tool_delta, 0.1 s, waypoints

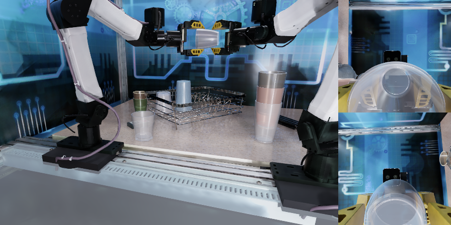R 168 -54 832, -68 1 73, 0 100 -1, 61. L 122 -54 847, 99 0 16, 0 -100 0, 71. Camera 294, 0 27 96, 100 0 0

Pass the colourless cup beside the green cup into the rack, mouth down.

R500499499501499500459 L500500500499500500459
